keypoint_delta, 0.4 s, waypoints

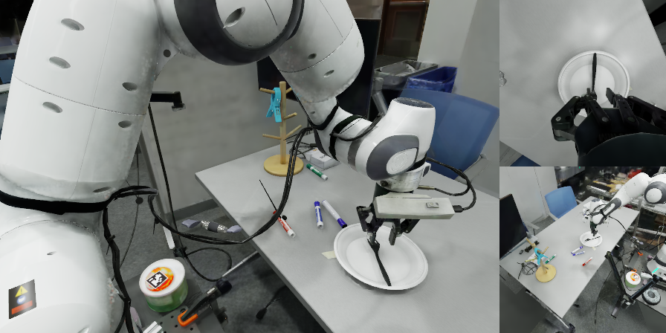R 292 533 522, 0 100 0, -99 0 12, 42. Camera 622, -3 51 86, 100 6 0

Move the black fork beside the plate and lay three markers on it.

R502522486495501502503501501
